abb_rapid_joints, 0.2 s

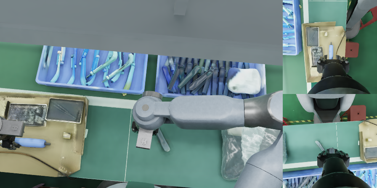R joints -140 -66 102 117 3 -4 -69, 302 7 104, -1 5 -100, 7 100 5, 25. L joints 154 -20 -119 -124 3 17 85, 229 454 127, 0 4 -100, -100 -2 0, 48. Camera 115 -4 1154, 31 3 -95, 10 -99 0
T_ROB_R: MoveAbsJ [-139.8,-65.9,101.7,116.9,3.4,-4.2,-69.2], vmax, fine, tool0;
T_ROB_R: g_MoveTo 24.9;
T_ROB_L: MoveAbsJ [153.6,-19.6,-118.7,-124.4,2.6,17.3,84.8], vmax, fine, tool0;
T_ROB_L: g_MoveTo 48.2;

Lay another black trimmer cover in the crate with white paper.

T_ROB_R: MoveAbsJ [-137.6,-58.9,98.9,115.3,3.1,-2.4,-68.5], vmax, fine, tool0;
T_ROB_R: g_MoveTo 0.0;
T_ROB_L: g_MoveTo 49.0;
